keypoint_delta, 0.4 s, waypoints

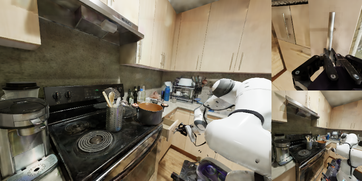R 466 543 921, -57 51 64, -40 -86 32, 13. Camera 967, 1 17 99, 100 -6 0

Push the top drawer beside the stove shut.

R459500549497489506507511498
